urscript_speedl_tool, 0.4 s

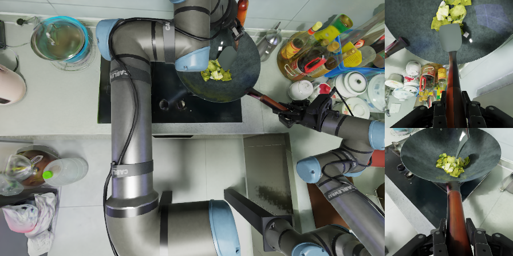R 428 628 182, -47 74 47, 71 1 70, 37. L 198 463 409, 62 71 34, -44 -4 90, 29. Camera 848, 10 98 14, 99 -10 0

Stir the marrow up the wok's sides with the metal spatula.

speedl(in_tool([0.000, 0.000, 0.000, 0.00, 0.00, 0.00]), a=5) # right
rq_move(254) # right
speedl(in_tool([-0.039, 0.033, 0.071, 0.06, -0.29, 0.01]), a=5) # left
rq_move(255) # left
